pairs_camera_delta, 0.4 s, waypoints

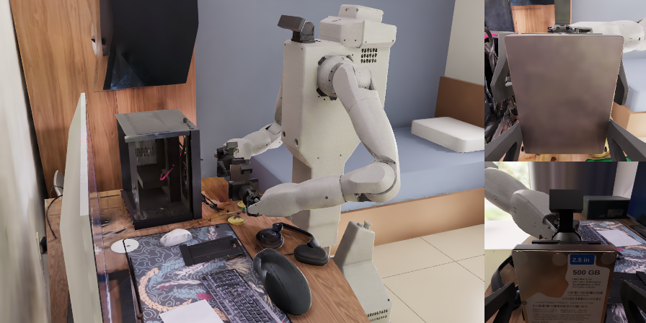R -18 47 1869, 28 33 -90, -96 8 -27, 88. L -11 84 1864, -27 -33 90, 96 -9 25, 70. Camera 883, 0 -94 -34

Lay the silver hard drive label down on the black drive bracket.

R: position x=-5 y=-7 z=+21 rotation rx=+2.1 ry=-2.6 rz=+0.8 grip=+1 | L: position x=-24 y=+54 z=-82 rotation rx=-22.7 ry=+1.5 rz=-6.5 grip=-41
